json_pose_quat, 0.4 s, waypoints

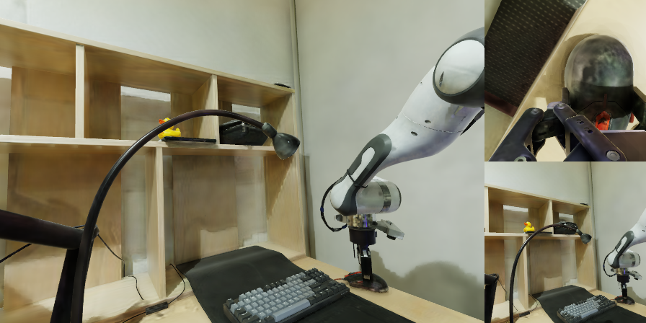R 605 -386 24, -1 0 -100, -51 86 1, 62. Camera 239 328 370, 82 -57 7, -57 -82 -5
{"arm": {"position": [0.605, -0.386, 0.024], "rotation": [0.002, 0.267, -0.964, -0.003], "gripper": 0.062}}

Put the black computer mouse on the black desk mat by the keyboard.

{"arm": {"position": [0.581, -0.389, 0.029], "rotation": [0.001, 0.053, -0.999, -0.003], "gripper": 0.022}}
